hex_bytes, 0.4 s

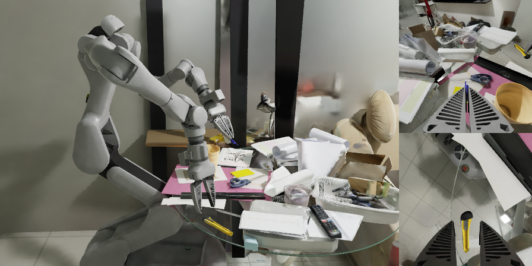R 22 804 1428, 14 98 -15, 73 0 68, 56. L 137 695 1859, 48 68 -55, -80 7 -60, 4. Camera 865, 0 34 94, 100 0 0

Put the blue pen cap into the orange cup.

80080080080080080088A92798A73739461DC32FFF
